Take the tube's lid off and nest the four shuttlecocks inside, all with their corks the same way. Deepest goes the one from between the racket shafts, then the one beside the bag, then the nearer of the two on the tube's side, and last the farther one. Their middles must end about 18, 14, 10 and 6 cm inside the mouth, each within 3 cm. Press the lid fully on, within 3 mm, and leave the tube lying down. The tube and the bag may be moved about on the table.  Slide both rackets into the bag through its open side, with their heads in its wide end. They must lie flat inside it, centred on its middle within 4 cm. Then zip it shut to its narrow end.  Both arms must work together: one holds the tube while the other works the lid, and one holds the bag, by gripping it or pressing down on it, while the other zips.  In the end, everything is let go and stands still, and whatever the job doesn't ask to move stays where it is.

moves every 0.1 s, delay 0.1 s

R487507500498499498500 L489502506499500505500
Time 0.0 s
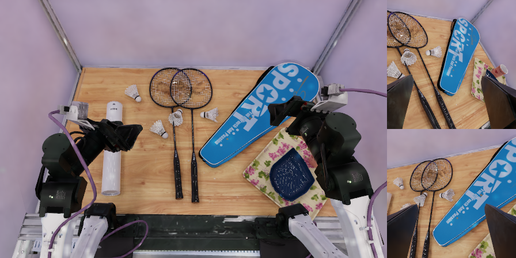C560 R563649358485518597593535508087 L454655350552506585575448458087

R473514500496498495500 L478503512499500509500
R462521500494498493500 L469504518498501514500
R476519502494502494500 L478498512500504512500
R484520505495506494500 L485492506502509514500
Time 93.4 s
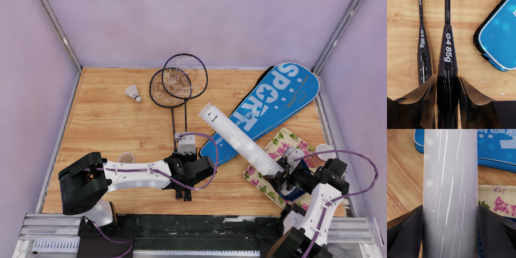C560 R565714336432537564567496574064 L492723350500562579600496503025

R475488485505493508490 L465451519517490490490
R482491491502495508490 L465449520518490490490
R488492495501497507490 L469452519517490490490
R490493497502497506490 L471448522518489489490
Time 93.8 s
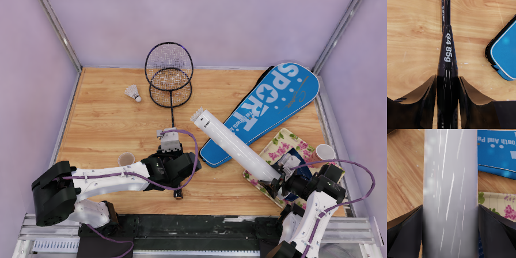C560 R560713332429533562564494576064 L480714353499555583599488509025

R491493498501497506490 L471446524519488488490
R491493498501498506490 L475453522517489490490
R493494498501498505490 L474451524518489489490
R496496499500499504490 L474449526519488488490
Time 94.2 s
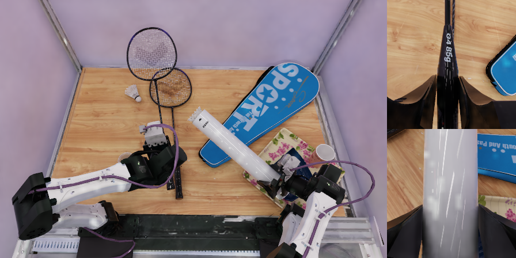C560 R559711332427530561563494578064 L473705357498548588597479514025

R498498499 L479456523517490490490
L479452525518489488490
L480449527518488488490
L477445531519486486490
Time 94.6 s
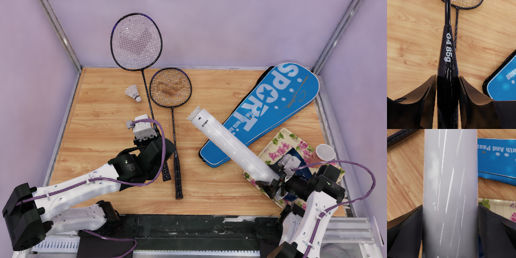C560 R558711331426528561562497578064 L467699362494541591594472519025

L476440534520485484490
L484447526518489486490
L487443527519490485490
L488438529520490484490
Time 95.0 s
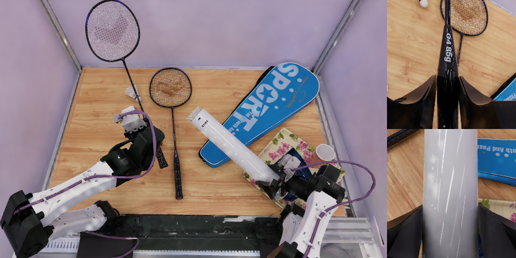C560 R558711331426528560562497578064 L460693369486534593590465527025

L490441526519491485490
L493437532520490483490
L498435536521490482490
L499439533519491483490
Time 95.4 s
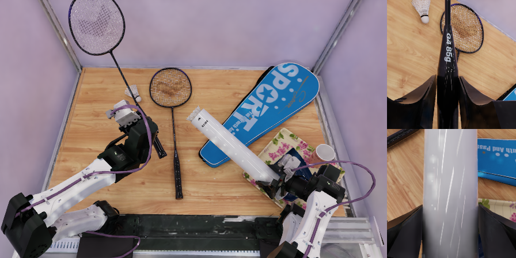C560 R558711331426528560562497578064 L457688375481529594585458531025

L502439537519490482490
L505439540519490481490
L507439541519490481490
L508442542518489481490
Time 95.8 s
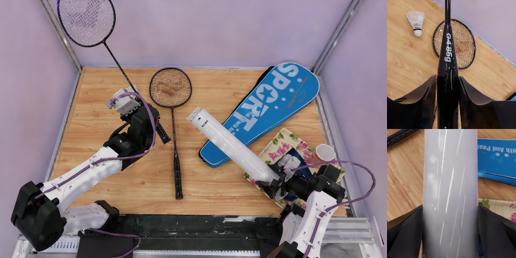C560 R558711331426528560562497578064 L457683386475526594580451534025

L508444538518490482490
L507445535518490482490
L504448530517490484490
L500450522516491486490
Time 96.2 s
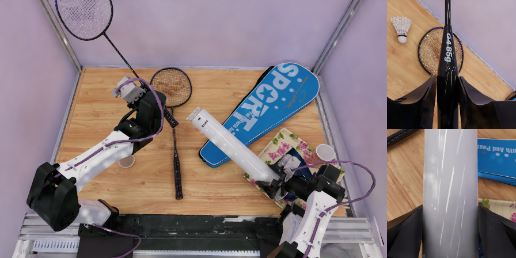C560 R558711331426528560562497578064 L462680396473524593574443537025

L500452517515491487490
L501454513514492488490
L501457512514492489490
L502459511513493490490
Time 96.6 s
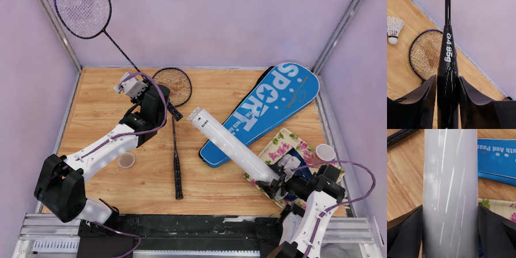C560 R558711331426528560562497578064 L464679401471524593570439537025

L503462509512493491490
L504460509512493491490
L504459509512493491490
L502460506512493492490
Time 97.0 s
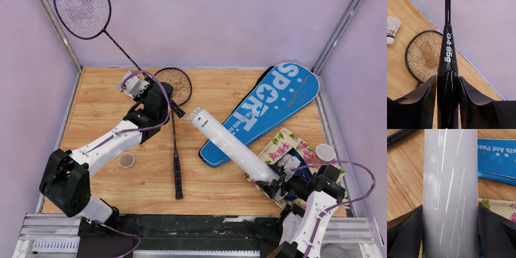C560 R558711331426528560562497578064 L465679404469524592567437539025

L500461504511494493490
L499462501511495493490
L499461501511496493490
L499461501511496493490
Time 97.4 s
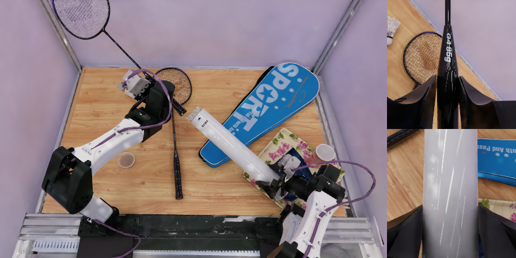C560 R558711331426528560562497578064 L465679404468523592566437540025

L499461501511496493490
L500464501510496494490
L500471500509497495490
L499481499506498496490
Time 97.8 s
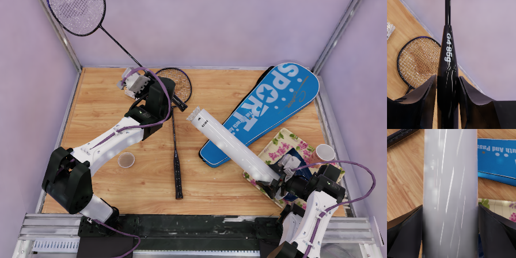C560 R558711331426529560562496578064 L466672405466519592563432537025

L498489498503499498490
L498494499
L500497499
hold
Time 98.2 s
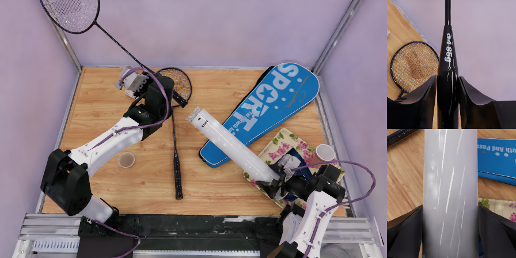C560 R558711331426529560562496578064 L465669405465516592561429536025

L501502500
L501502500
L501502500
L501502500
L501502500
L501502500
L501502500
L501502500
L507504495
L514506490
L520509484
L521512481
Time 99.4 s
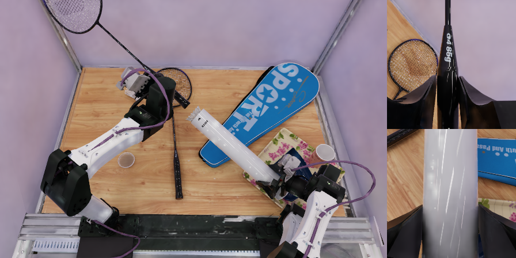C560 R558711331426529560562496578064 L469669403468516593561429534025

L518515481
L514518482499496502490
L513522482499495503490
L513525483498495503490
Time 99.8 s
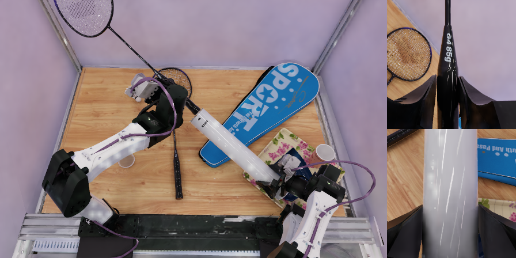C560 R558711331426529560562496578064 L476668397468515594560426532025

L518530482497497504490
L526535480496500504490
L534538479495503504490
R498497501 L542541477493506504490
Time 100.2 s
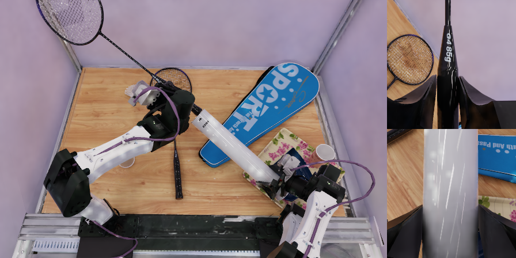C560 R559712331427532560562497578064 L475668393459511590556425535025

R497494502503500503490 L541540481492509505490
R496491503504500505490 L540538485491512505490
R494488504506499506490 L531534493490514506490
R493487504507499507490 L526532500489515506490
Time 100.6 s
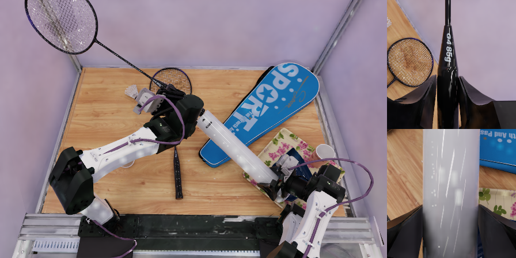C560 R560714330429537560563497577064 L476668391453509588552422536025

R493487504507499507490 L521529503488516507490
R493487504507499507490 L521530503488516507490
R493487504507499507490 L518528504489515507490
R493487504506499507490 L514525504490513507490
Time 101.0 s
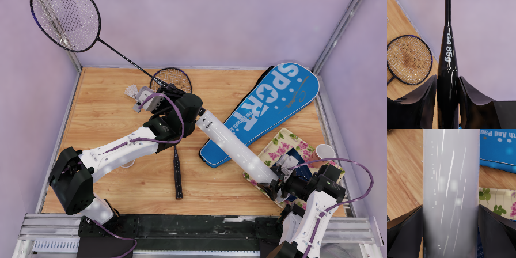C560 R560714330429537560563497577064 L477668392456510589553423535025

R493487504506499507490 L511524504491511507490
R493487504506499507490 L508523503491510507490
R494488504506499506490 L505524503491508507490
R495490503505499505490 L502524504492507508490
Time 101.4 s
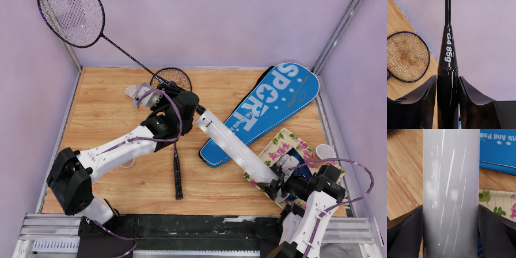C560 R559713330428534560563497577064 L477667394460512591554423533025

R496492502504499504490 L501524504492507508490
R497495502503499503490 L502525503492506509490
L502526501492505509490
R504509498496500495490 L499524500493503508490
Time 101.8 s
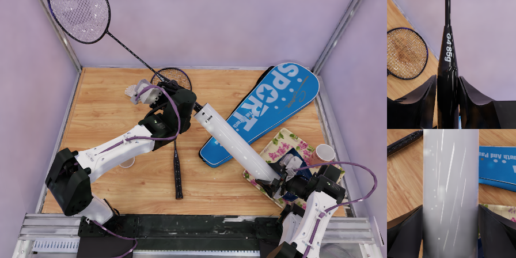C560 R557709332425524561563497578064 L479667395465513593556424532025

R504510498496501495490 L498524499494502507490
R504509497496501495490 L497523499494501507490
R504509497496501495490 L497523499494500507490
R503509497496501496490 L496521499495500507490
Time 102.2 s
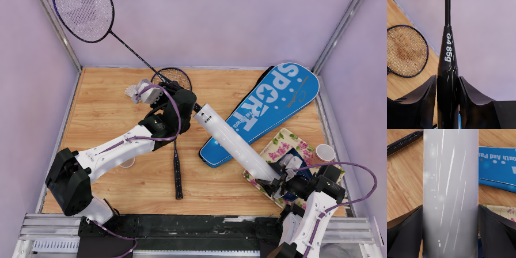C560 R557709332425524561563496578064 L479669395467514593558425532025

R503508497496501496490 L497517499496500506490
R502507498496501497490 L497512500497500504490
R501505498497500498490 L498505501
R501503499 L499501502
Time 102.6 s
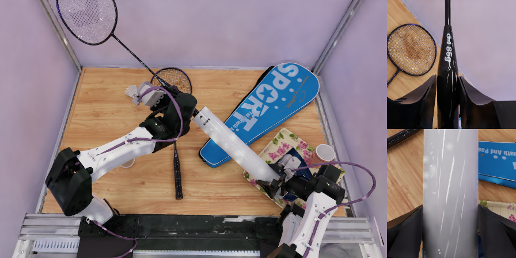C560 R558710331426528561562495578064 L479673394467516593562429534025

R502503500 L499500502
R501503500
R501502500
hold
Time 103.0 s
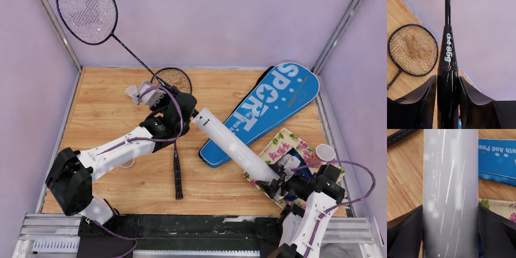C560 R558711331426529561562496578064 L478674394466516593562430535025

hold
L501498501
L501498501
L500498500
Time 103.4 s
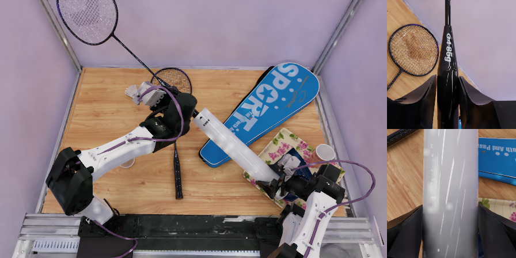C560 R558711331426529560562497578064 L478674394466516593562430535025

L500497500
L500497500
L500497500
L501492499
L502487498
L503483497
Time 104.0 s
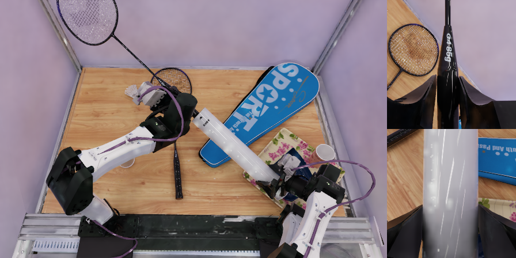C560 R558711331426529560562497578064 L478674394466516593562430535025

L504477497
L505475496
L505476495
L503483495
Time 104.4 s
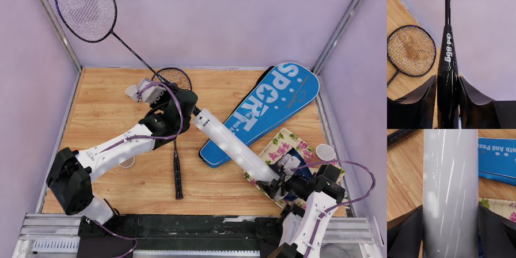C560 R558711331426529560562496578064 L479670395466517593561429535025

L503488495
L510494491
L517497486
L522500482
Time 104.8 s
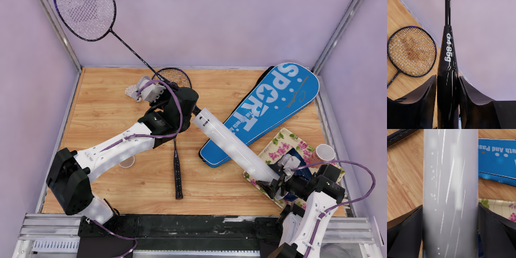C560 R558711331426529560562496578064 L479669394466517592562430536025

L523502481
L515500487
L511498488502497500490
L509497488502497500490
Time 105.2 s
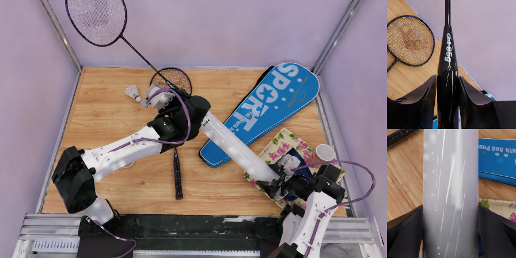C560 R558711331426529560562496578064 L486672389468518593562430535025

L510496487502497501490
L508496489502497501490
L507496490502498501490
L505495491502497501490
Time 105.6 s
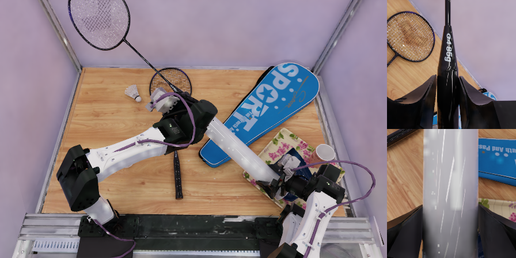C560 R558711331426529560562496578064 L489673387467518593562430535025

L505495491502497501490
L506496490502498501490
L507496490
L505495490502498501490
